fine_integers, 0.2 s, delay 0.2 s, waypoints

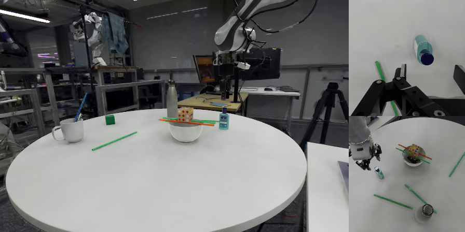R 524 -270 164, -1 0 -100, -12 99 0, 68. Camera 199 598 299, 58 -77 -24, -80 -60 -2
52367,-27020,16431,1866,-31218,-34,6812

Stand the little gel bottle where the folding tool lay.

52173,-26734,16370,2074,-31301,-33,6804
